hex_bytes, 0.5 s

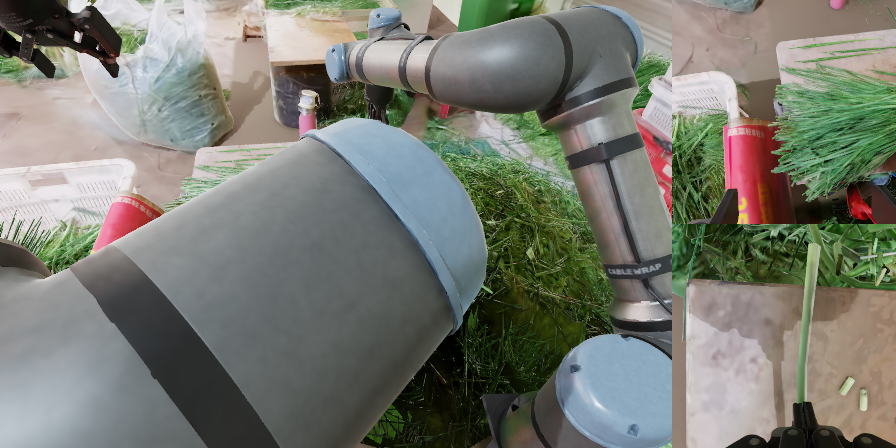R 114 595 968, 0 100 -1, 20 -1 -98, 3. L -359 240 558, -1 88 47, 100 0 2, 88. Camera 658, 0 69 72, 100 0 0

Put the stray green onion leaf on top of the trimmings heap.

8338177FF8017FF7E0FFF800800800800800800000
